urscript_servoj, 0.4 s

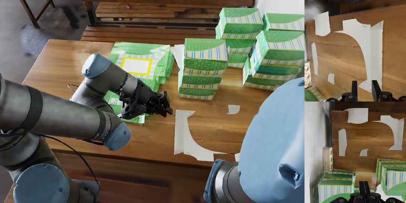R joints 69 -102 75 -65 -90 159, 389 -308 509, 0 0 -100, 0 100 0, 0. L joints 46 -87 147 -184 -118 126, 310 10 121, 0 -67 -74, 0 74 -67, 24. Camera -104 4 768, 58 8 -81, 9 -100 -3
servoj([1.2121, -1.7794, 1.3097, -1.1280, -1.5779, 2.7831]) # right
rq_move(254) # right
servoj([0.7997, -1.5155, 2.5730, -3.2179, -2.0620, 2.2057]) # left
rq_move(184) # left

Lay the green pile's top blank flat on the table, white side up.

servoj([0.7106, -1.7546, 2.4309, -2.7798, -1.9494, 2.1675]) # left
